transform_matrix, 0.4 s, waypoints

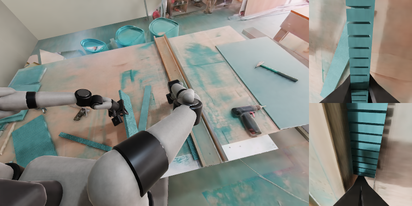R 523 -273 5, 28 -15 -95, -27 94 -23, 0. L 342 32 119, 6 -37 -93, -40 84 -37, 16. Camera 41 -221 733, 53 12 -84, 8 -99 -9
right matrix: -0.919 -0.273 0.284 0.523 -0.323 0.935 -0.145 -0.273 -0.226 -0.225 -0.948 0.005; gripper: 0.000
left matrix: -0.912 -0.405 0.060 0.342 -0.396 0.838 -0.375 0.032 0.101 -0.366 -0.925 0.119; gripper: 0.016

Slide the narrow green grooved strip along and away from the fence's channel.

right matrix: -0.923 -0.279 0.265 0.504 -0.325 0.933 -0.152 -0.281 -0.205 -0.226 -0.952 0.003
left matrix: -0.912 -0.406 0.064 0.344 -0.399 0.837 -0.374 0.058 0.098 -0.366 -0.925 0.124; gripper: 0.002
